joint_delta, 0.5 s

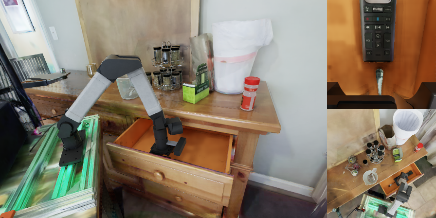R joints -8 137 65 -15 3 34, 318 -30 -228, 4 -5 -100, -68 -73 1, 52. Camera 207 -587 340, 25 85 -47, 95 -32 -7

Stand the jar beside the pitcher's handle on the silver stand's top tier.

R504396487402507503499
